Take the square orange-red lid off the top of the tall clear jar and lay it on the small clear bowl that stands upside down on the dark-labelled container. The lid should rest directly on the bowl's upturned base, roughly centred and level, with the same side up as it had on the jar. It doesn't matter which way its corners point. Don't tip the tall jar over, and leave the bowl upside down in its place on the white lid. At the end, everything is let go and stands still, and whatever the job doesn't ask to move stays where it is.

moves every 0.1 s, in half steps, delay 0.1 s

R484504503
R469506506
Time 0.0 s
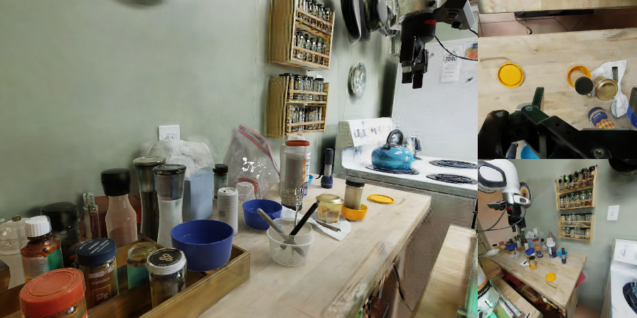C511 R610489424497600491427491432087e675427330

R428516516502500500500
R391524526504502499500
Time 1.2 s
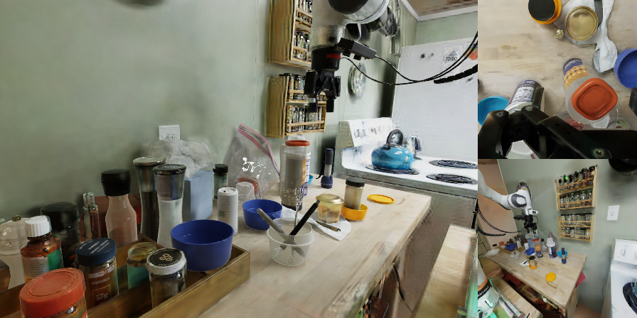C511 R552509436500600500427499431087e642412363

R439516522
R465500517
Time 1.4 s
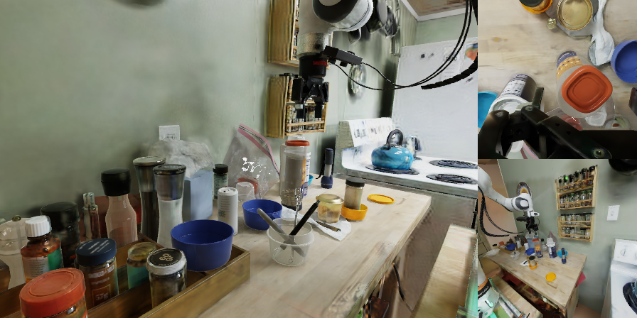C511 R548512438500600499427499431087e638412366

R480492510
R485490507
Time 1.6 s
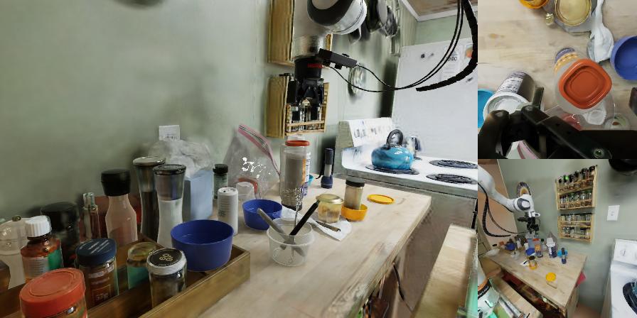C511 R546513439500600499427499431087e636412368

R489490504
R491492504
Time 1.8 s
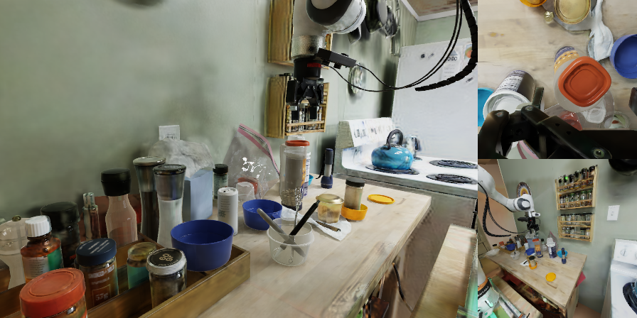C511 R546512439500600499427499432087e636412368

R491494504
R494498501
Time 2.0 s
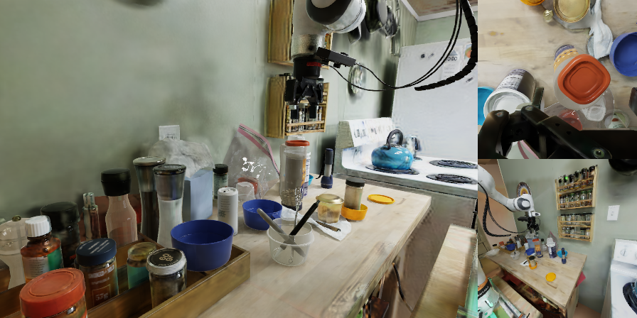C511 R545511439499600499426499432087e636412368

R496500501
hold
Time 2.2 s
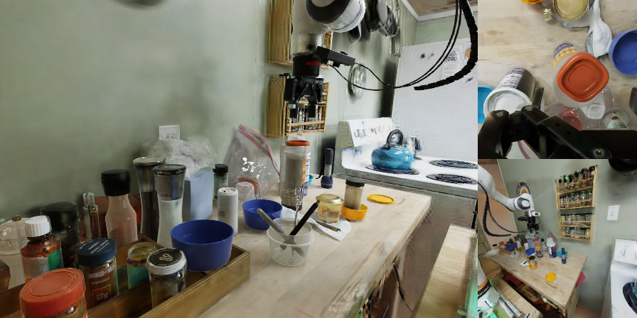C511 R545511439499600499426499433087e636412368

hold
hold
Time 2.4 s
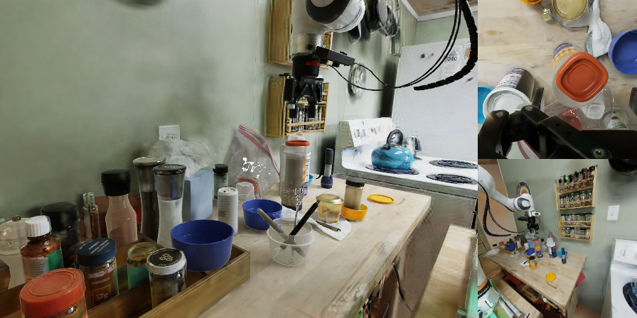C511 R544511439499600499426499433087e635412368

hold
hold
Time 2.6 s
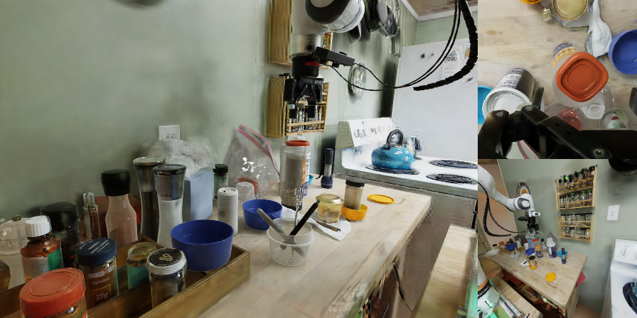C511 R544511439499600499426499433087e635412368

hold
R500506502502514500500
R498514500502526500500
R494528501502550500500
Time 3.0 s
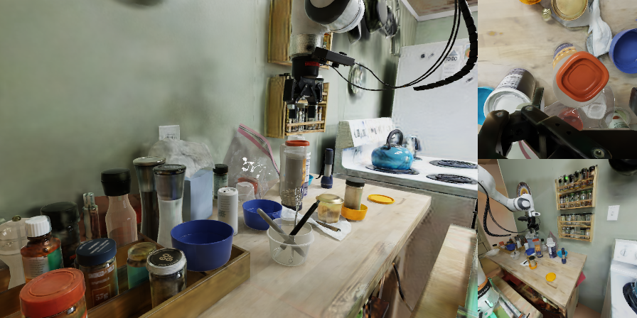C511 R544512439500600500423500437087e635412369

R490544502502568500500
R490556502500582500500
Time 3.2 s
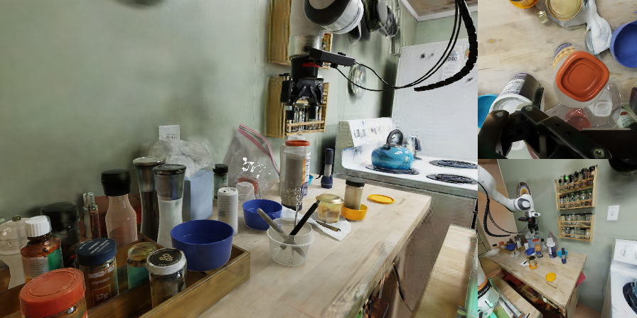C511 R544513439500600500416500445087e634413369

R492566502500588500500
R495566503500576500500
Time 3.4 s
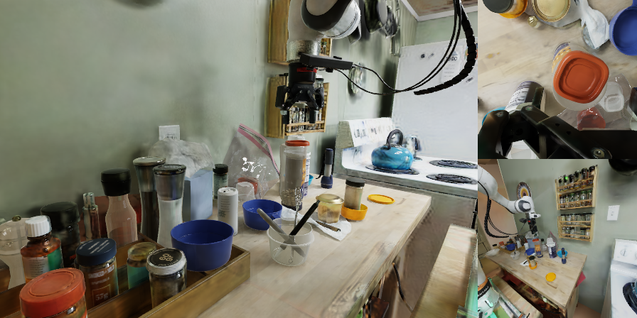C511 R542516439500600500407500464087e632413370

R498562502500562502500
R502552502502540502500
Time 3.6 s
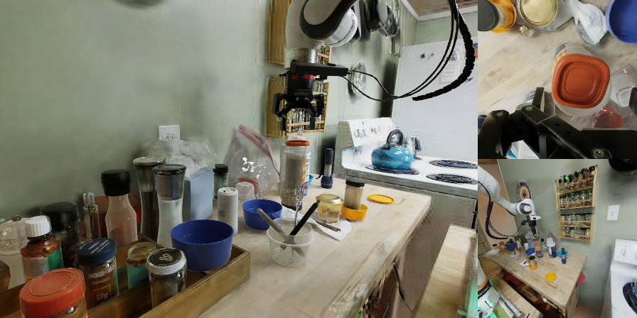C511 R541521439501600500402500483087e630413372

R506544501502522502500
R508530500502510502500
